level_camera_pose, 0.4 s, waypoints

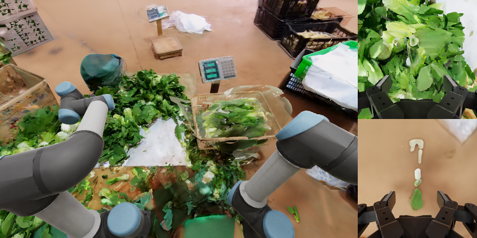R 670 916 507, 0 100 0, -12 0 -99, 69. L -476 759 620, 14 98 13, 65 0 -76, 85. Camera 987, -1 77 64, 100 1 0
R667729377500600500488500401069 L381690405514598513565500424085

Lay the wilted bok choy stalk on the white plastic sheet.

R672736376500600500488500401062 L381690405514598513565501424085
